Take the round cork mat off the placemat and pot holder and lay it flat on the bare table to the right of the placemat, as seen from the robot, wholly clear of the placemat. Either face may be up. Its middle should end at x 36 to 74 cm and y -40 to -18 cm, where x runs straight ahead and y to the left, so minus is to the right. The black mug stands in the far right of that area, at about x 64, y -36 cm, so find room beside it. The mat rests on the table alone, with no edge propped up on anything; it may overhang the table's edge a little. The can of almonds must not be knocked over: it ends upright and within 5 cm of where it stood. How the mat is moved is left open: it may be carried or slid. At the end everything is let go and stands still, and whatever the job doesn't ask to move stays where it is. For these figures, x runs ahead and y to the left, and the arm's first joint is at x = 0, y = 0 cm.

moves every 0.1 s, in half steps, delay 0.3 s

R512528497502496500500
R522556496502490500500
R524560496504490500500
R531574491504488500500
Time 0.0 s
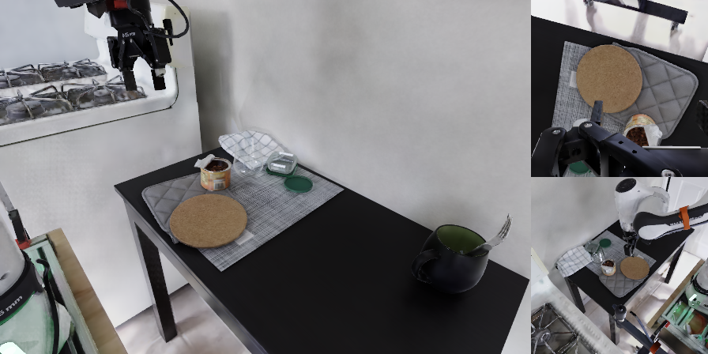C531 R443551399511597480418520553087e394454303

R537580490504486498500
R541590490506482497500
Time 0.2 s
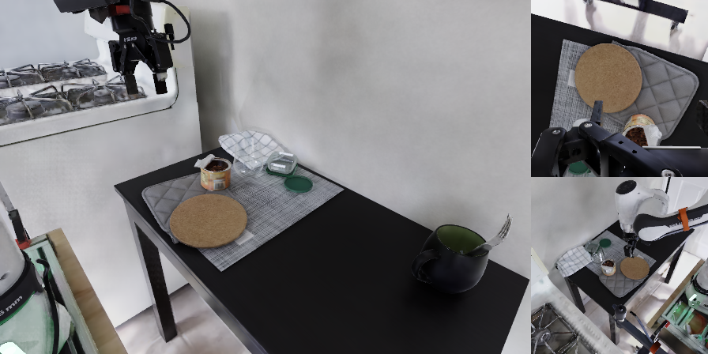C531 R444555399511598481417519552087e395454304

R533572491504486498500
R531576491504486498500
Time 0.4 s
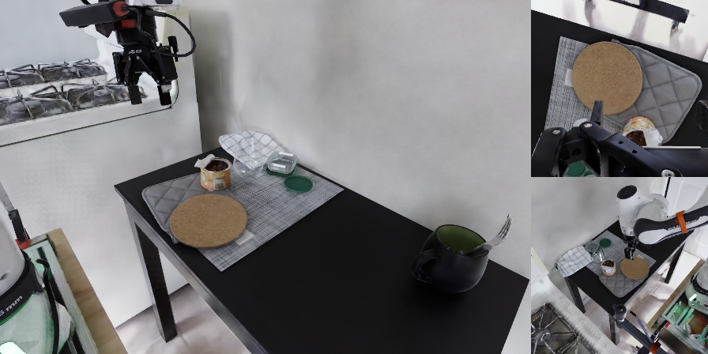C531 R446561399511598482415519550087e396454306

R531578493504484498500
R536588495506482497500
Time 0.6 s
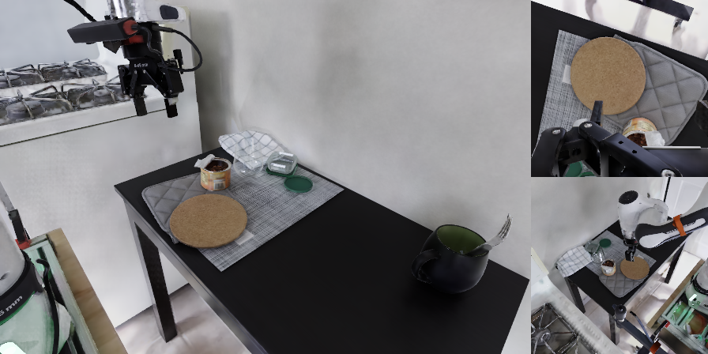C531 R448567398512598483414518547087e398453307

R529572493504486498500
R528576493504486498500
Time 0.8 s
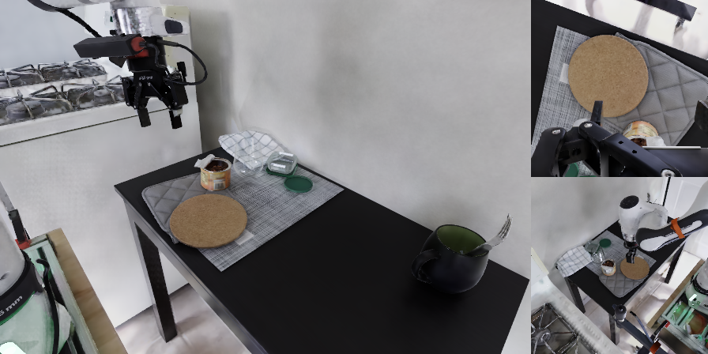C531 R449572398513598485412518545087e399453309

R526580498504484498500
R526592498506482497500
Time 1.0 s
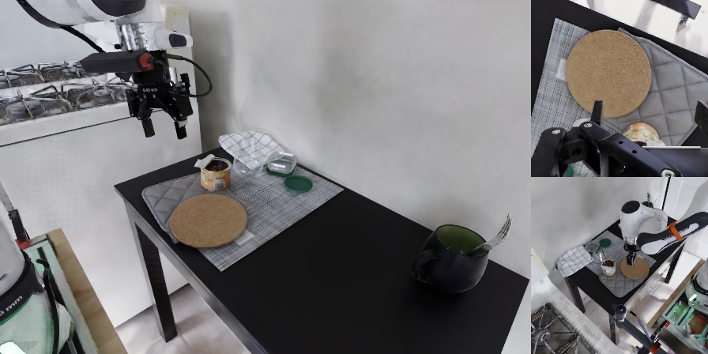C531 R451578398513598486411518542087e402452312

R522576496504486500500
R518580496504486500500
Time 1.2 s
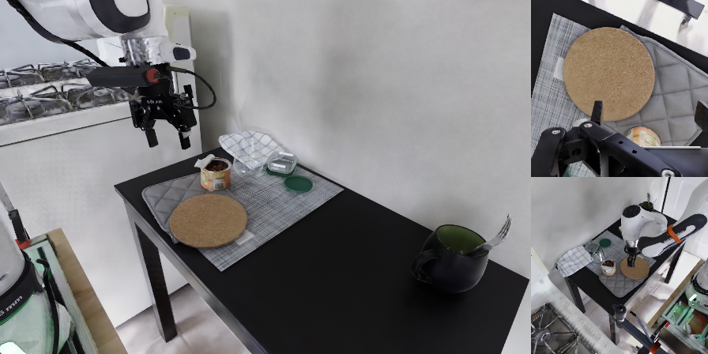C531 R452583398514598487410518539087e404452315

R516582500504486500500
R514588503506484499500
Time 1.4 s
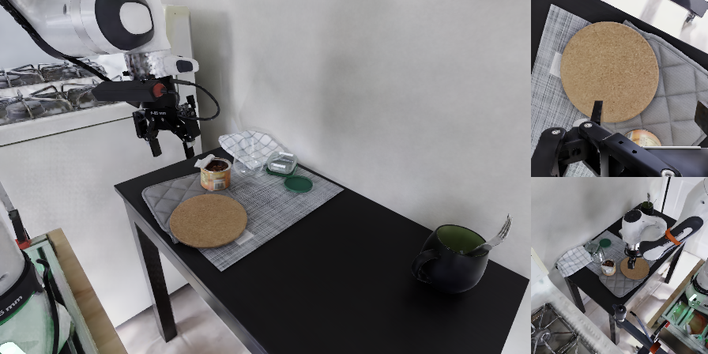C531 R453590397515598489409518536087e407452319

R510576501504488500500
R504572504504490500500
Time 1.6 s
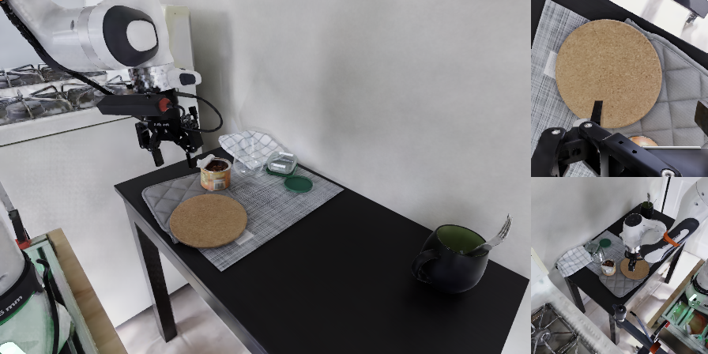C531 R454595398515598490407518533087e411452323

R503562506504492500500
R501554506506494499500
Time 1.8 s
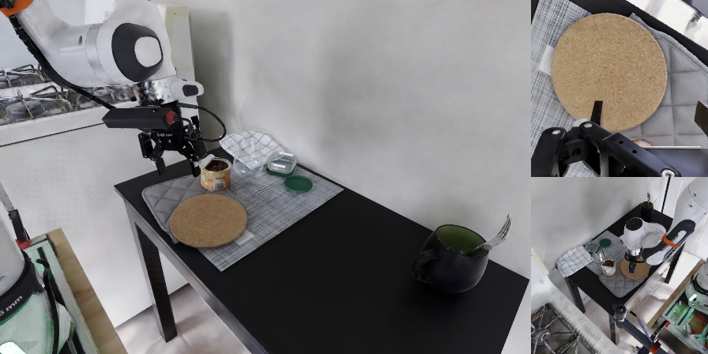C531 R455601397516598492406518529087e415453327

R501546506506496499500
R503538506
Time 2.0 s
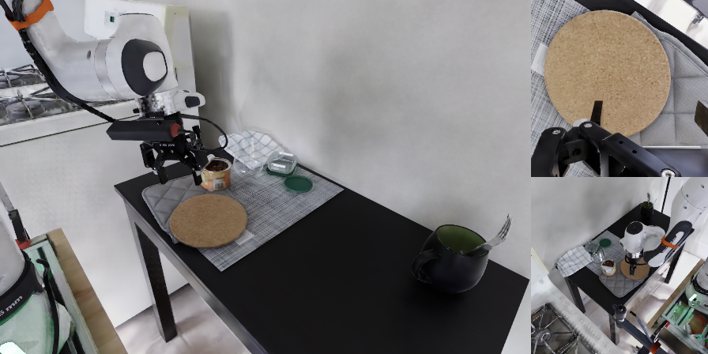C531 R455606397516598492405518527087e419454331

R505530506504498500500
R507524507
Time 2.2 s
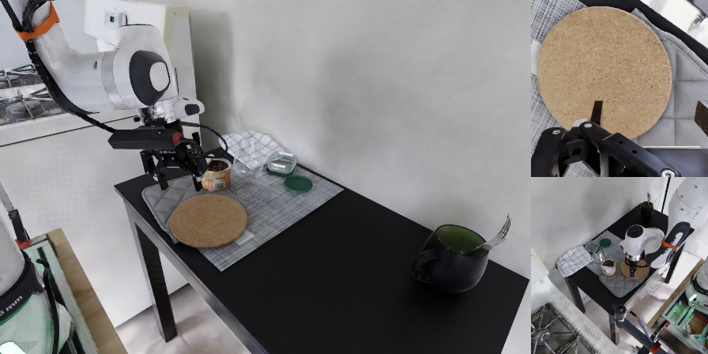C531 R455610398517598493405518525087e422455333

R509522509
R509520509504500500500
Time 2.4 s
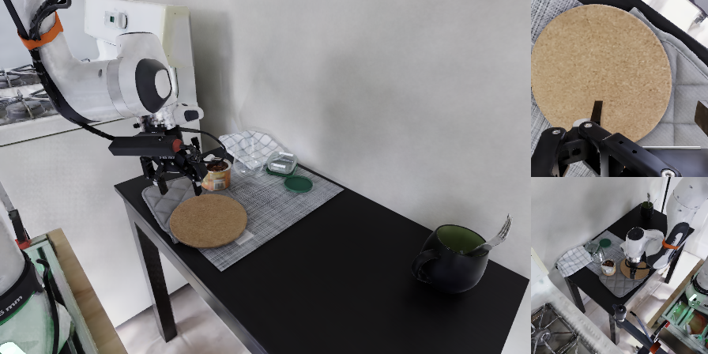C531 R454612397517598494405518524087e425456335

R509522509
R507516507
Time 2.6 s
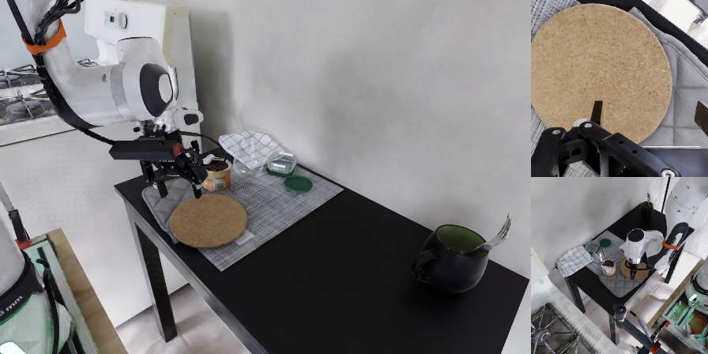C531 R454614397517598494404518523087e426457337

R505512508
R505506508
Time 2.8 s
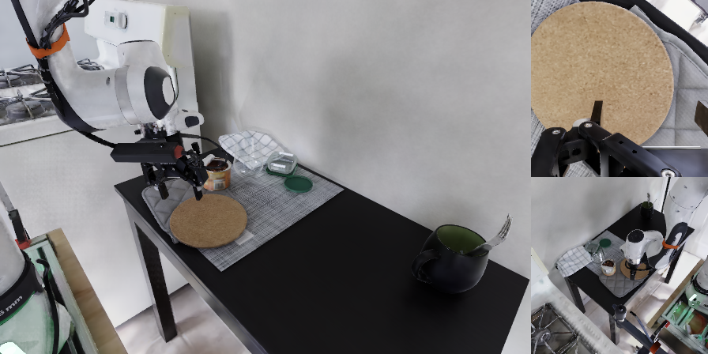C531 R455615398517598495404518523087e428457338

R505502508
R505500508
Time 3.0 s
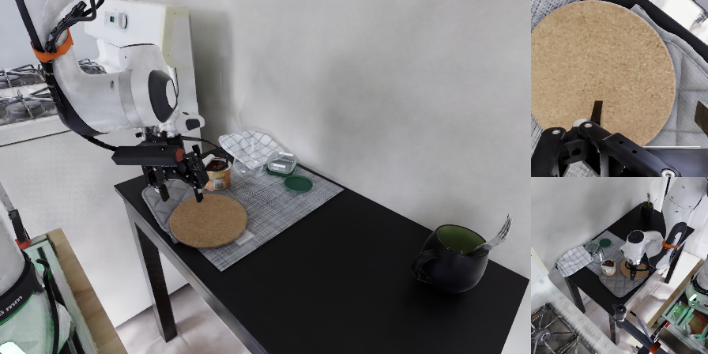C531 R455616398516598495404517523087e429458339

R505498508
R505500506
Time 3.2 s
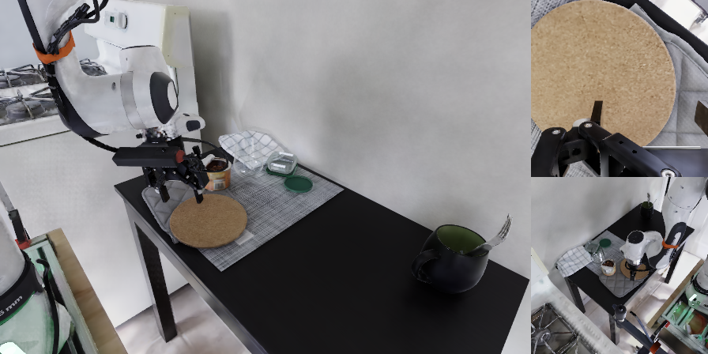C531 R455617398516599495404517523087e430458339

hold
hold
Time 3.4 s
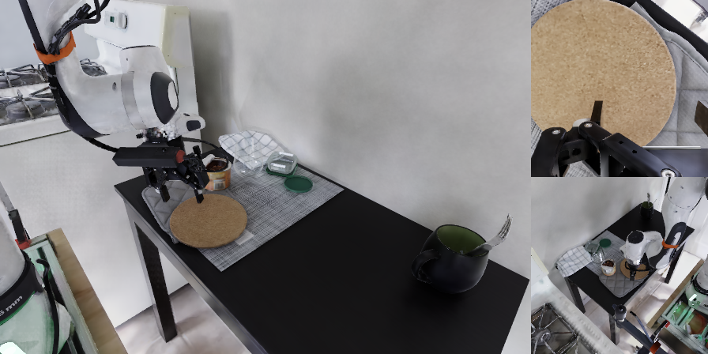C531 R455616398517598495404517523087e430458339

hold
hold
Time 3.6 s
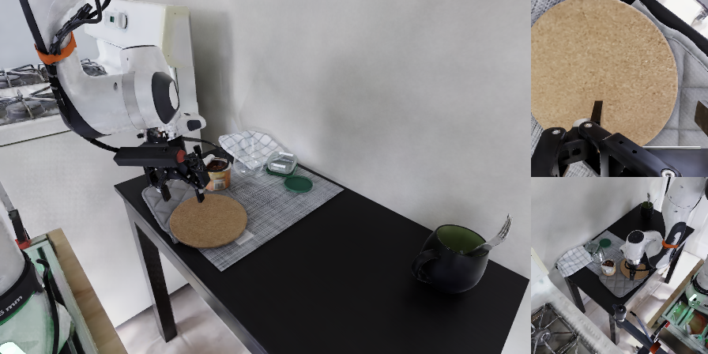C531 R455616398517598496404517524087e430458339

hold
hold
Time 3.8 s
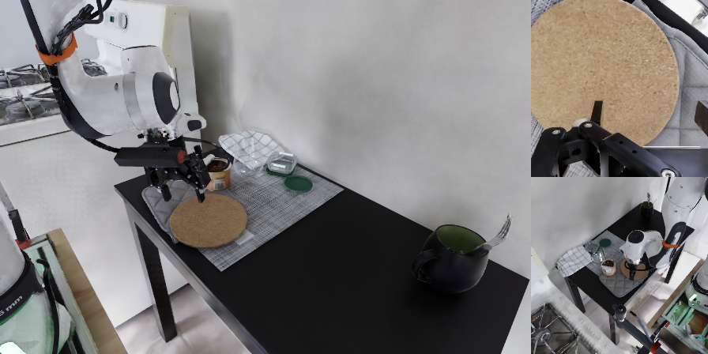C531 R455617398517598496404517524087e430458339

hold
hold
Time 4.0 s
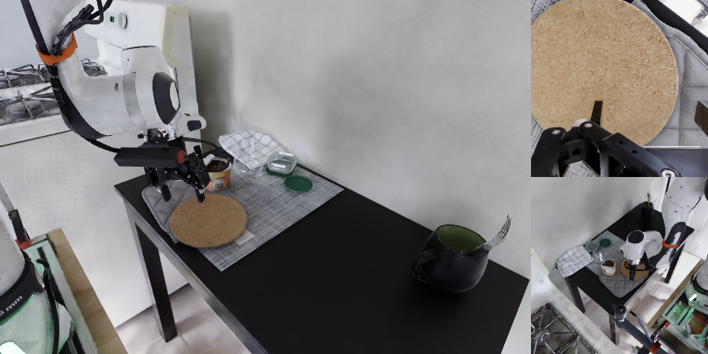C531 R455617399517598496404517524087e430458339

R502512500
R502524500
R502524500
R500528502
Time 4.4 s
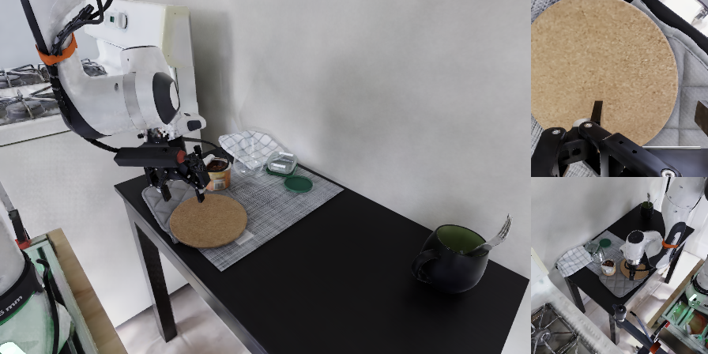C531 R455617399517598496404518524087e430459340

R500528504
R500524504
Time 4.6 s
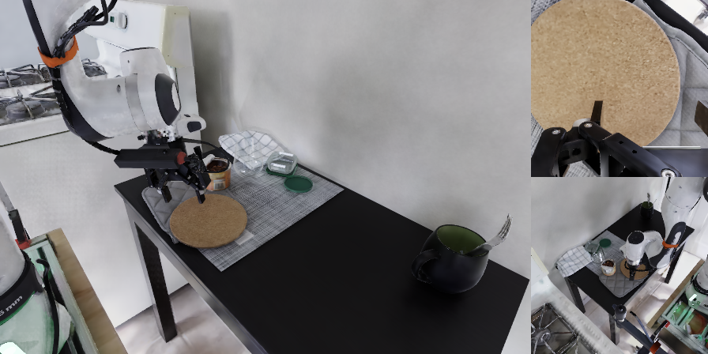C531 R456618398517598496404518524087e431459341

R500524504
R500522504
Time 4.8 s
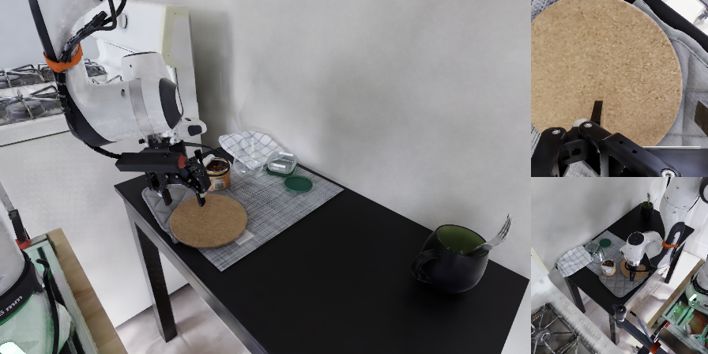C531 R456620398517598496404518524087e433460342

R500520504
R498520504
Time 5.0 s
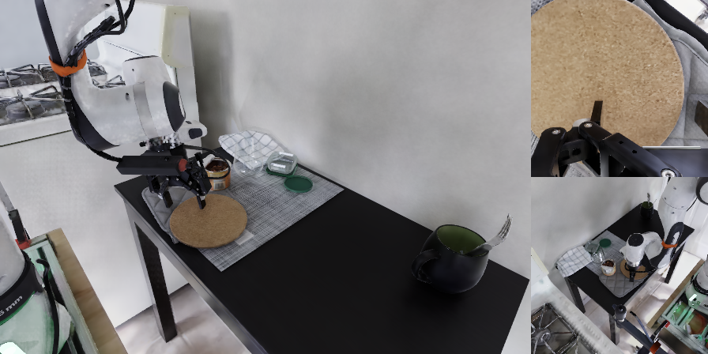C531 R456622398517598496404518524087e434461344

R498520502
R498514502
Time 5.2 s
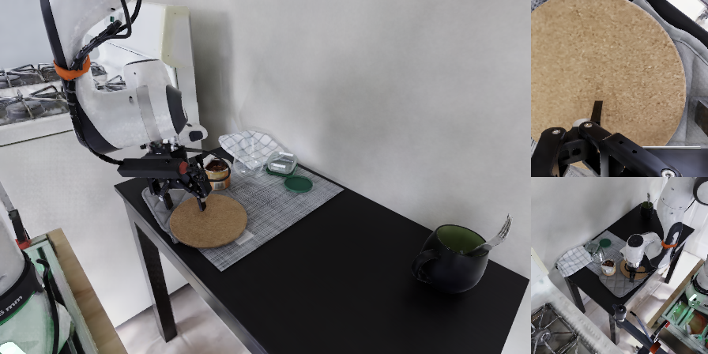C531 R456623398517598496404518524087e435462345

R500510502
R500508502
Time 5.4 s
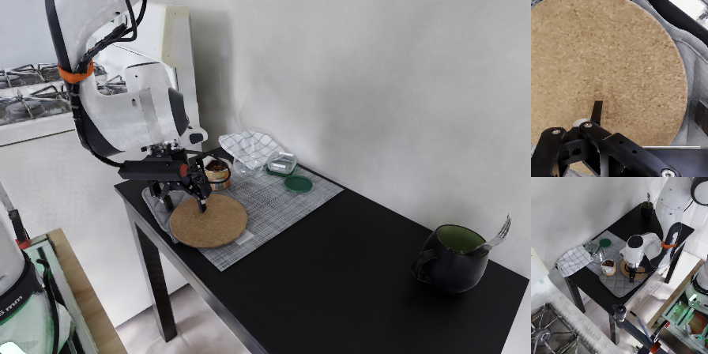C531 R456625398517598496404518524087e436463346

R500508502
R500508502
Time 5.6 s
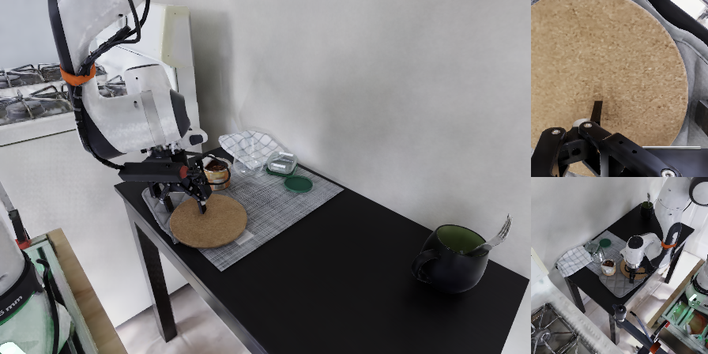C531 R456625398517598496404518523088e436463346

R500508502
R500508502
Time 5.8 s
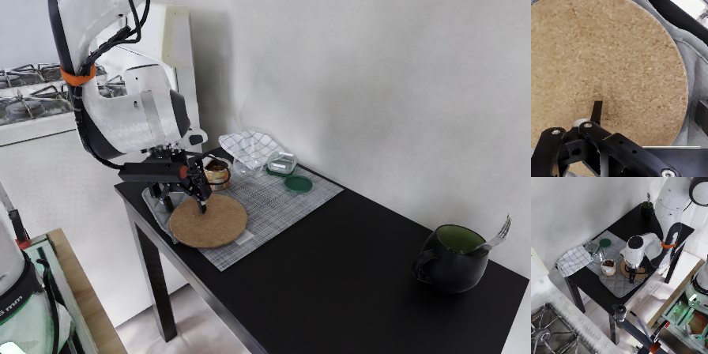C531 R456625398517598496404518524088e436463346

R500506502
R500498502
R500488502
R500488502
R502488502
R510490497
R519490492
R533490487
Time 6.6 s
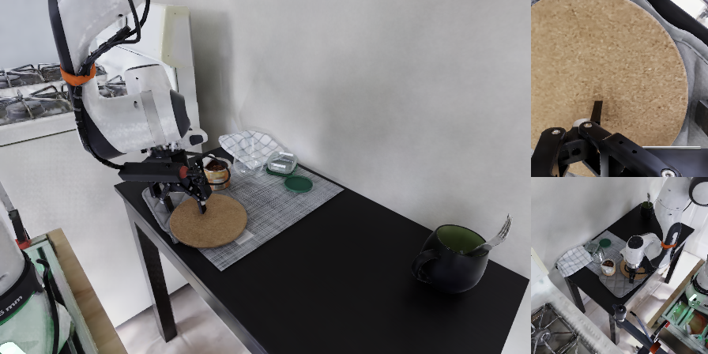C531 R456625399517598496405517524088e436463346

R546490480
R556492475
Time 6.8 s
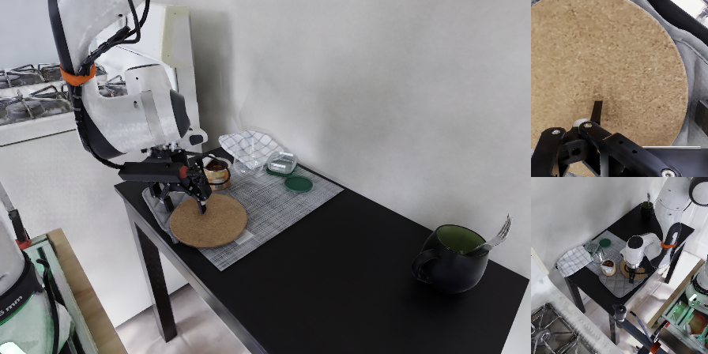C531 R456625399517598496405517524088e436463346

R561494470
R559494468
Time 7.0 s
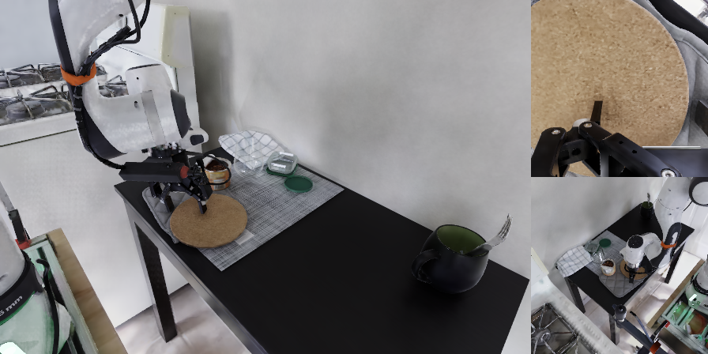C531 R457625398517599496405517524088e437463346

R554496473
R546496478
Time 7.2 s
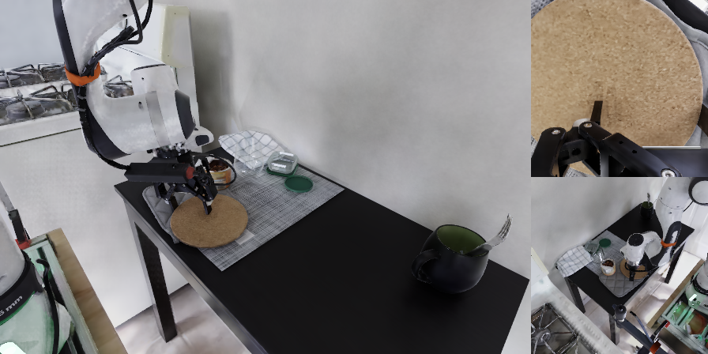C531 R462625397517598496405518525088e438463345

R540496480
R535498483
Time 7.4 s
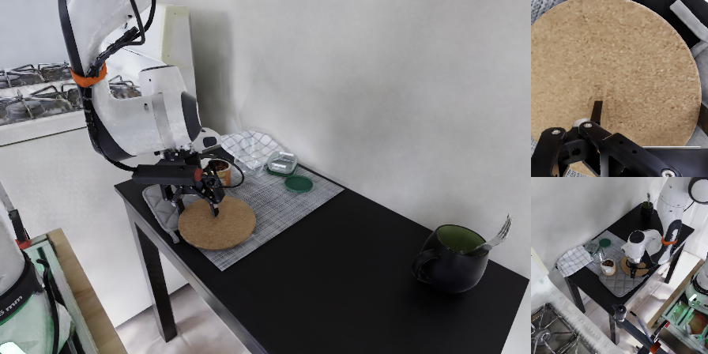C531 R466624395517598495405518525088e439463344

R523498488
R519498490
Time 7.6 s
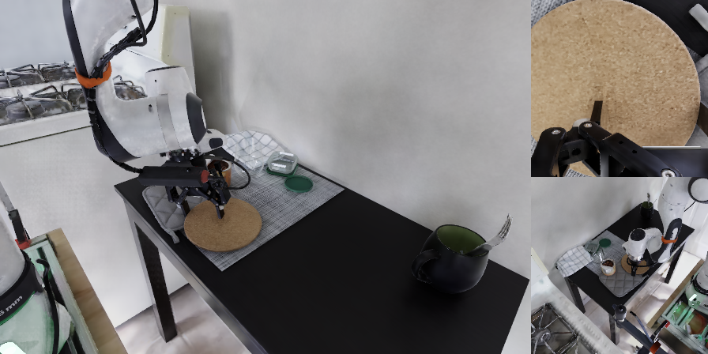C531 R469624393518598495405518525088e440463343

R519498492
R521498490
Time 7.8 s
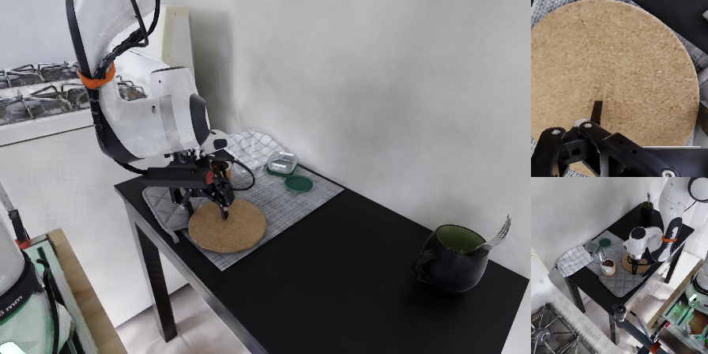C531 R471624392518598495405518525088e441463343

R523498490
R523498488
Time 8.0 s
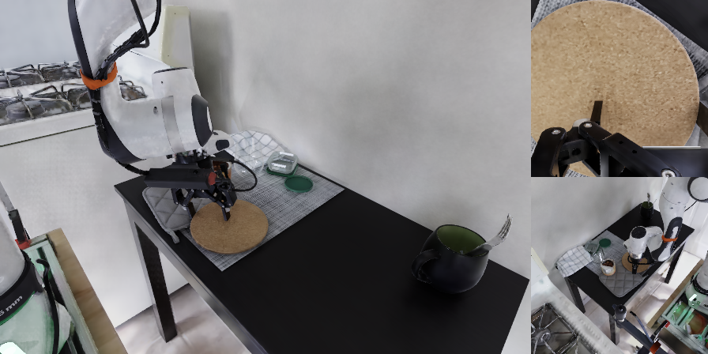C531 R471624392518598495405518525088e441463343

R519498490
R513498493
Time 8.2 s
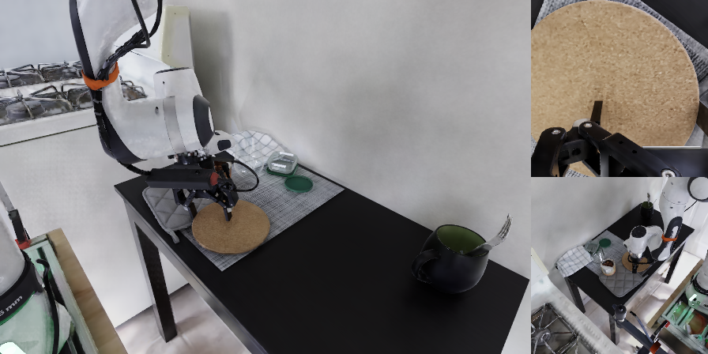C531 R473624391518598495405518525088e441463343

R508498495
R506498495
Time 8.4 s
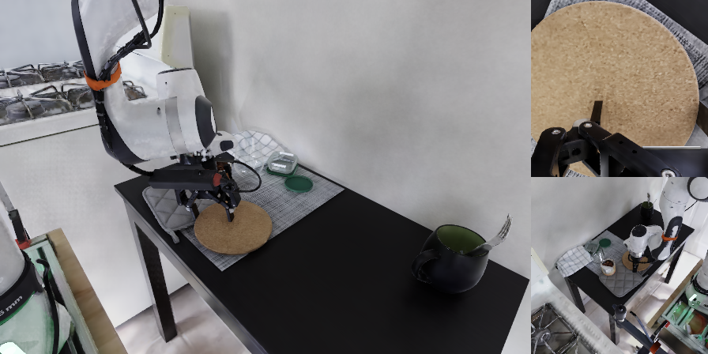C531 R474624391518598495405518525088e442464342

R506498495
R504498498
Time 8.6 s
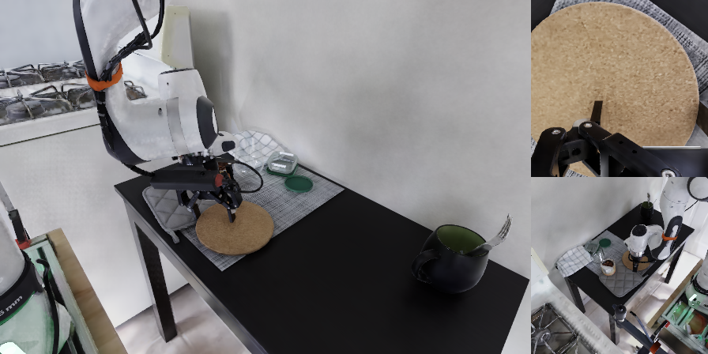C531 R474624391518598495405518525088e442464342

hold
hold
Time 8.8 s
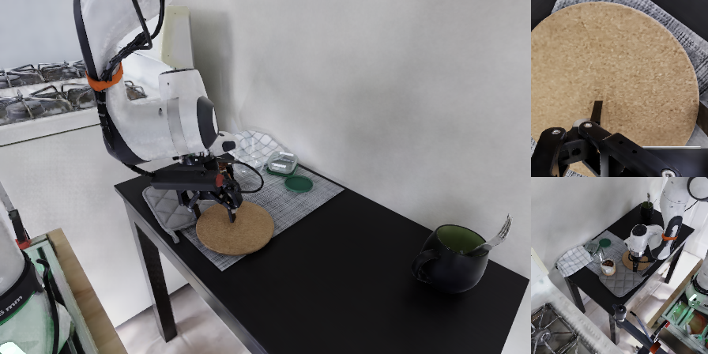C531 R475624390517598495405518524088e442464342

R494498501
R494498501
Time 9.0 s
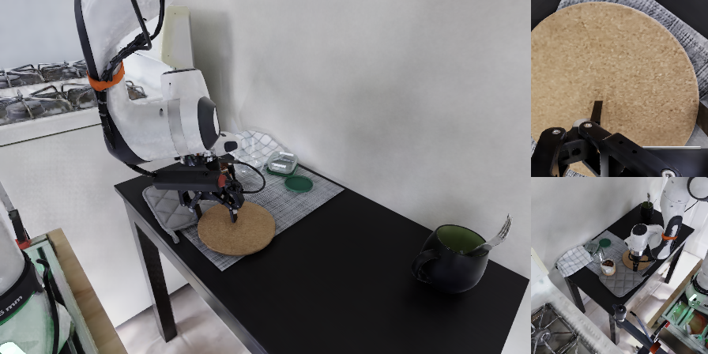C531 R476624390517598496405518524088e442464342

R496498498
R498500496
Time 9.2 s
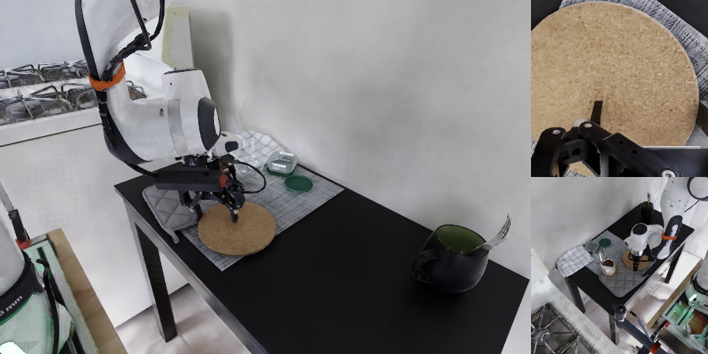C531 R475624390517598496404517524088e443464342

R498500496
R498500496
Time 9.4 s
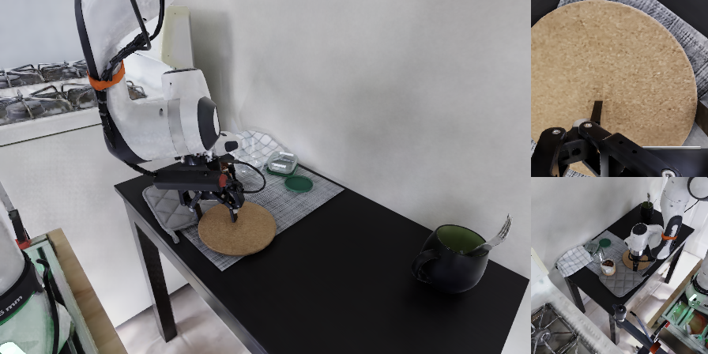C531 R475624391517599496404517524088e443464342

R498498496
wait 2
R505498493
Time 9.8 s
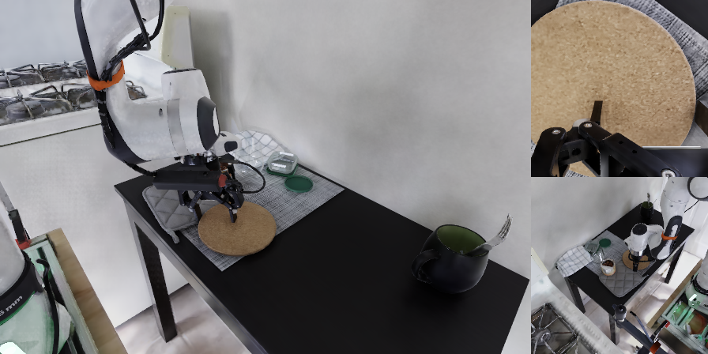C531 R475624390517599496404517524088e443464342

R513498487
R518498478
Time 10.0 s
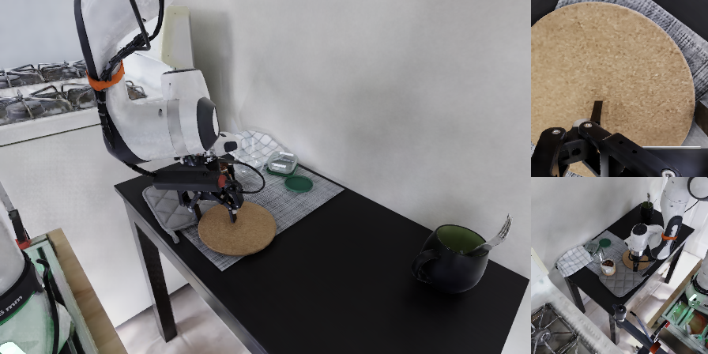C531 R475625390516599496404517524088e443464342

R524498474
R520498476
R518496480
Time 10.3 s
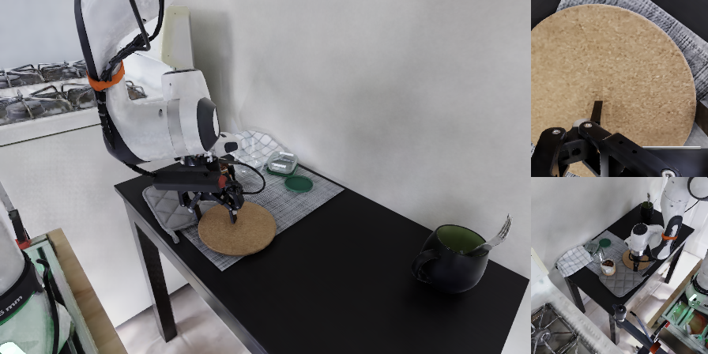C531 R475625389516599495404517524088e443464341

R515496485
R509500489
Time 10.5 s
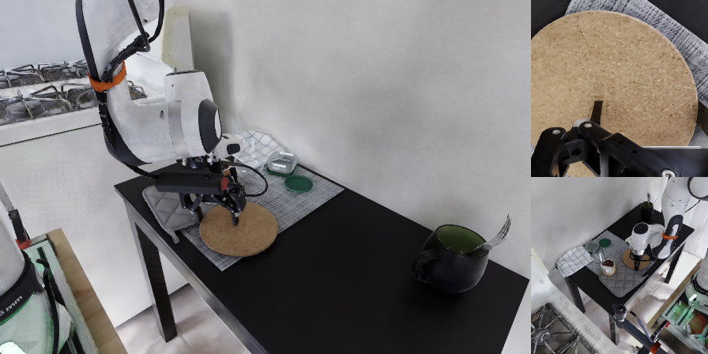C531 R477625387516599495405517525088e443464341

R503504492
R501510494
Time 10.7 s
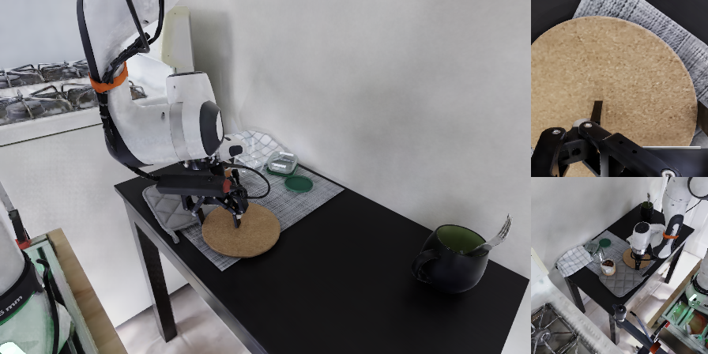C531 R478625386516599495405517525088e444464340

R500514498
R500516500
